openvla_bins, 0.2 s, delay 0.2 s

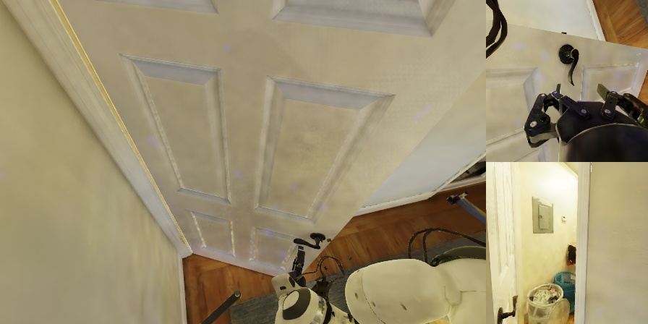R 222 376 925, 28 -40 87, -12 89 44, 88. Camera 1101, 0 -62 -79

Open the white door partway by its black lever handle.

128 128 128 129 129 128 255
